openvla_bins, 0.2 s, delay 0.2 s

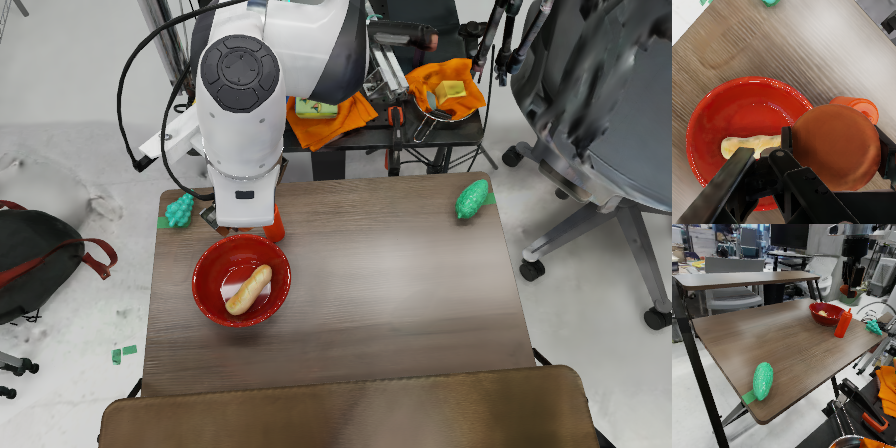R -135 -19 755, -15 34 93, 64 -68 35, 57. Camera 816, 1 -45 -89

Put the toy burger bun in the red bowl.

125 137 140 127 128 127 49
